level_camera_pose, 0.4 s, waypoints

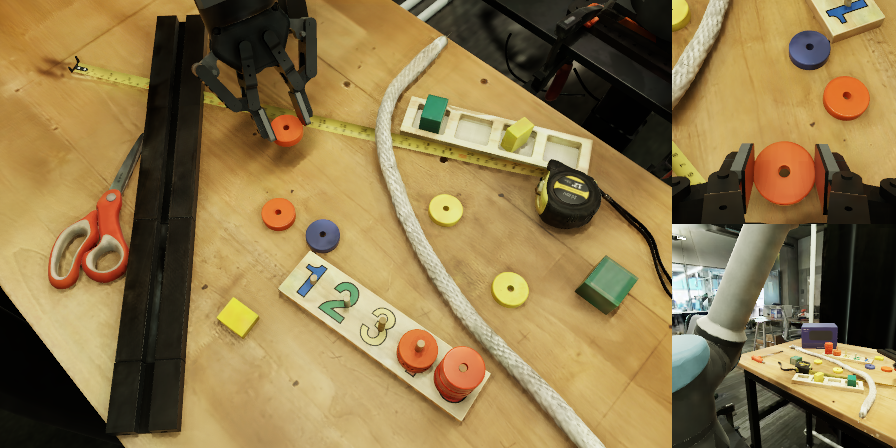R -63 475 374, 31 79 -53, -86 1 -50, 33. Camera 538, -1 89 46, 100 1 0
R484619343531579447414501450033

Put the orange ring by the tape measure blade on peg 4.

R488612335540579453424500435020
